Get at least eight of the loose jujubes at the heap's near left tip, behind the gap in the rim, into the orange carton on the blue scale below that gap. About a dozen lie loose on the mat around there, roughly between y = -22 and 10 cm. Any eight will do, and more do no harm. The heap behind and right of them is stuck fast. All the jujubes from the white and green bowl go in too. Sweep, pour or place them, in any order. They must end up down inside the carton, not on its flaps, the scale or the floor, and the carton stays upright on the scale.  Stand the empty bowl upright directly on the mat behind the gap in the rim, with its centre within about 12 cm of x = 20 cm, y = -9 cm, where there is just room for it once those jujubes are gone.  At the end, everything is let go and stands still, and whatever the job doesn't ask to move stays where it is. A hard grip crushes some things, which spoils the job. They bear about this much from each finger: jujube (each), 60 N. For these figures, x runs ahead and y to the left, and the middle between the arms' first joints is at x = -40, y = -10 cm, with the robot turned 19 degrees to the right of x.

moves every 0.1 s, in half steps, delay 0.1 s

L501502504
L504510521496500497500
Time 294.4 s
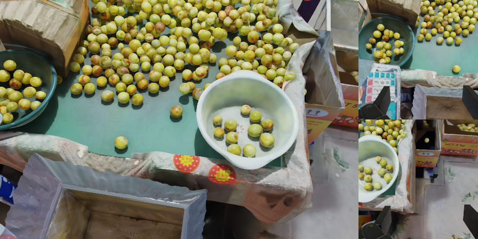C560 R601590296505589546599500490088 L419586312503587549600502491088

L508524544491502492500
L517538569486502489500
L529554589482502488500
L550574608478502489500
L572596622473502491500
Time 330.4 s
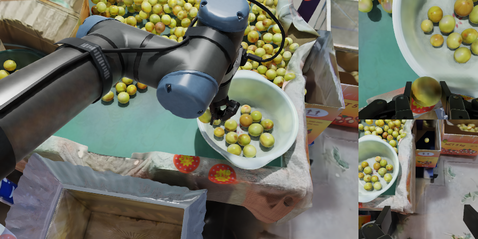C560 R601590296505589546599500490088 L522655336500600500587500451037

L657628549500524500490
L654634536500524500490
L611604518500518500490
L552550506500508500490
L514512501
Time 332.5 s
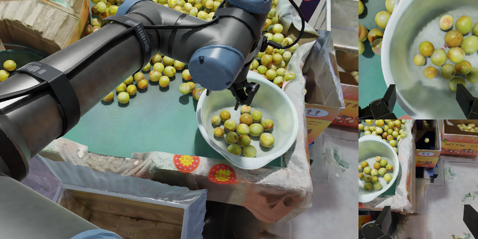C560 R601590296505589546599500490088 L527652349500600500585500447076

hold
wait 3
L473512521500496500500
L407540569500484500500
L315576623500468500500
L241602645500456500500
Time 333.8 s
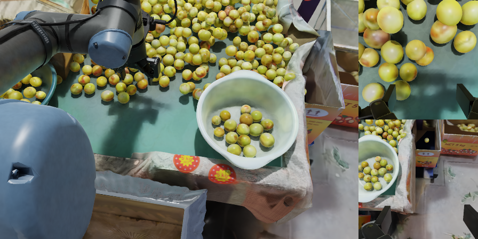C560 R601590296505589546599500490088 L465676379500600500598500481076

L479508504
hold
hold
hold
L500528500
L498578500500504500500
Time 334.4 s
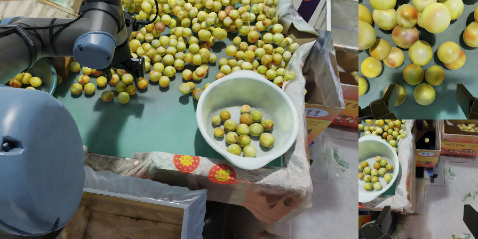C560 R601590296505589546599500490088 L462678380500600500598500482076

L498600500
L498566498
L498520500
hold
hold
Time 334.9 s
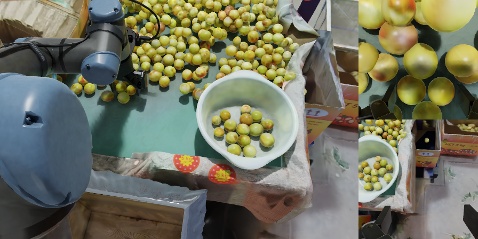C560 R601590296505589546599500490088 L462690379500600500598500481076

hold
L500500500500500500460
L500500500500500500460
L500500500500500500460
L500500500500500500460
L500500500500500500460
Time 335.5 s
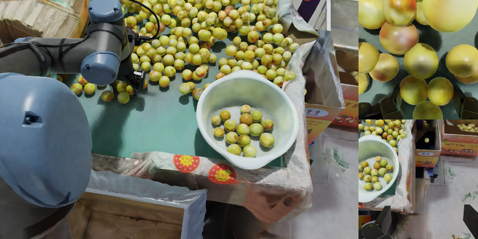C560 R601590296505589546599500490088 L462690379500600500598500481062

L500500500500500500460
L500472502
L500422502
L500398502
L500432502
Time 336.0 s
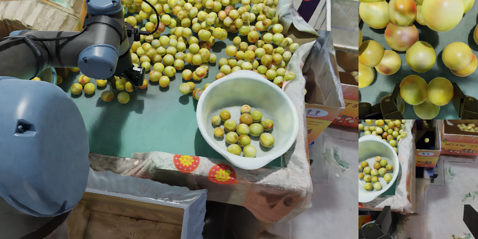C560 R601590296505589546599500490088 L462678379500600499598500481062

L500478502
hold
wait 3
L532490494500502500490
L611464473500506500490
L712428436500512500490
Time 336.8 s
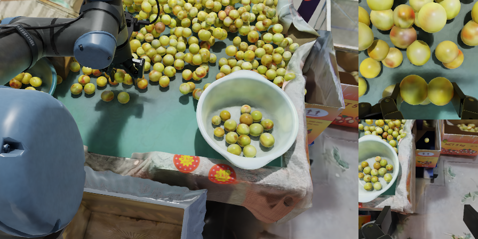C560 R601590296505589546599500490088 L469675378500600499598500479062

L778396394502518500490
L689428419500512500490
L676428402500512500490
L664432394500510500490
L665430386500512498490
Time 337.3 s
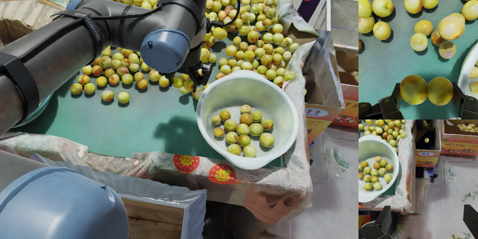C560 R601590296505589546599500490088 L518657356500600499595500469062

L572468445
L517490485
hold
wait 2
L524528511500496500490
L577600533500488500490
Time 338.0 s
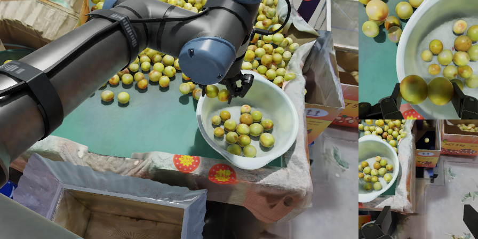C560 R601590296505589546599500490088 L528653349500600500594500467062

L624672545500482500490
L614668533500484502490
L559594512500492502490
L516526503
hold
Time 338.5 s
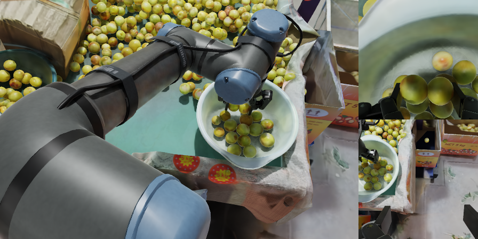C560 R601590296505589546599500490088 L546679356500600500597500476062

hold
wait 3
L498502500500500500514
L498502500500500500507
L498502500500500500507
hold
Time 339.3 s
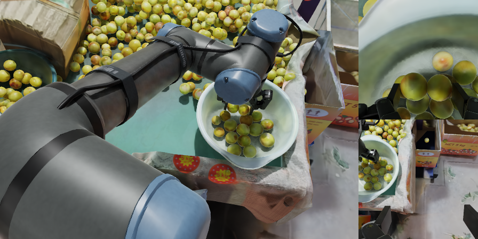C560 R601590296505589546599500490088 L546679356500600500597500476069

hold
hold
hold
hold
hold
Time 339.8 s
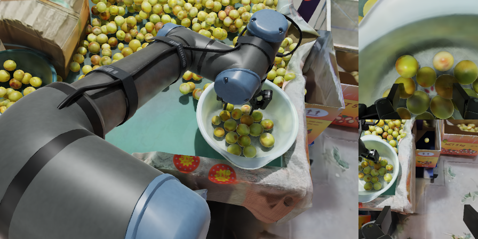C560 R601590296505589546599500490088 L546680356500600500597500476068

L478464496500492500500
L427388479500472500500
L380324458500456500500
L386340455500458498500
L440416474500478498500
L485478491500494500500
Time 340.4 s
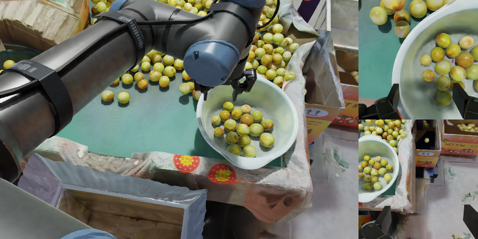C560 R601590296505589546599500490088 L527653349500600500600500500068

hold
hold
hold
hold
L502500500500500500486
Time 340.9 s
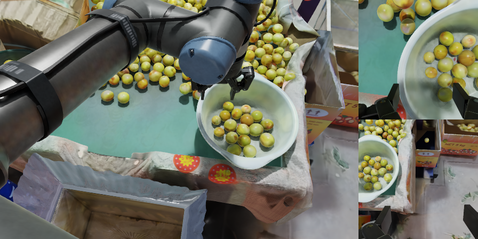C560 R601590296505589546599500490088 L527653349500600500600500500068

L500500500500500500486
L500500500500500500487
hold
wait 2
L474512517500490500500
L403542558500466500500
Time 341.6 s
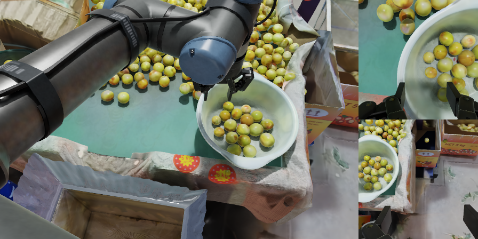C560 R601590296505589546599500490088 L524654351500600500600500504054

L307578603500436500500
L231604616500414500500
L313570571500442500500
L313568551500442500500
L318564536500444500500
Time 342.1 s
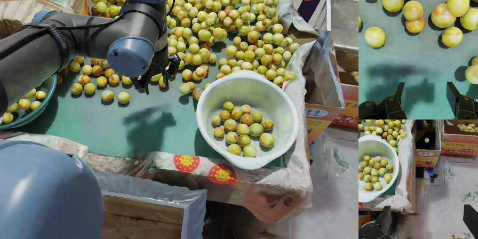C560 R601590296505589546599500490088 L485669368500600500589500546054

L311564530500442500500
L415530508500474500500
L480508500500494500500
hold
hold
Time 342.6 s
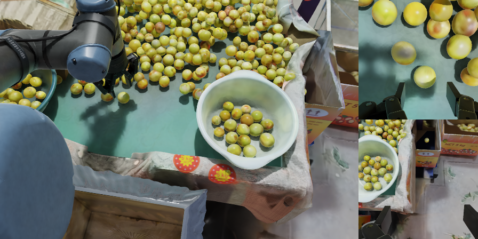C560 R601590296505589546599500490088 L461677372500600500574500567054

hold
L500526500
L502572502500506500500
L502590502500508500500
L500558500500506500500
L500518500
hold
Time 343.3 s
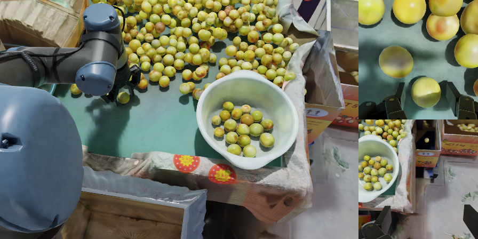C560 R601590296505589546599500490088 L461689372500600500577500564054

hold
hold
L500500500500500500460
L500500500500500500460
L500500500500500500460
L500500500500500500465
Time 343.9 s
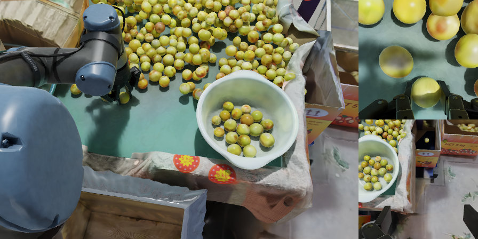C560 R601590296505589546599500490088 L461689372500600500577500564035

L500500500500500500466
L500500500500500500466
L535476497500510500490
L622418483500536500490
L725342453500566500490
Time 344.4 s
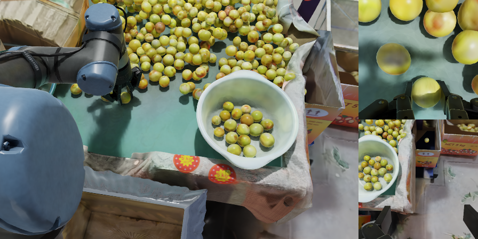C560 R601590296505589546599500490088 L475681370500600499585500553035

L675374459500552500490
L687358429500556500490
L682356403500558500490
L655374414502548498490
L581426442502528500490
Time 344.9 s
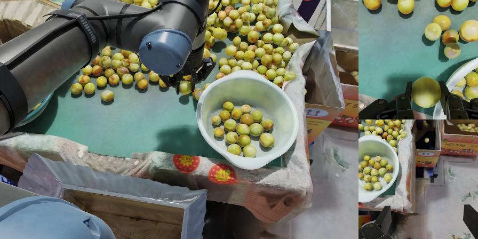C560 R601590296505589546599500490088 L514651354500600500599500514035

L527474479500510500490
L522478484500508500490
hold
hold
hold
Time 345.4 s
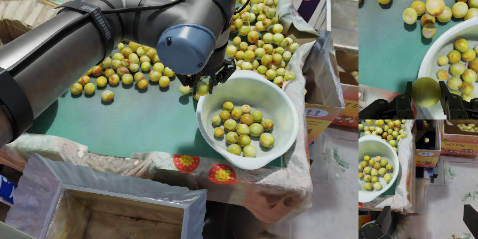C560 R601590296505589546599500490088 L517648351500600500600500510035

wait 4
L538536505500512500490
L623620508500536500490
L696702498500558500490
L644654492500542500490
L595608484500528500490
L536542493500512500490
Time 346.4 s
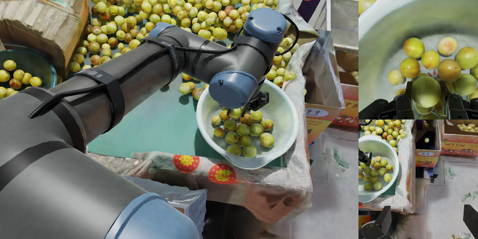C560 R601590296505589546599500490088 L546677350500600500598500481035

L528532493500510500490
hold
hold
hold
hold
L500500500500500502521
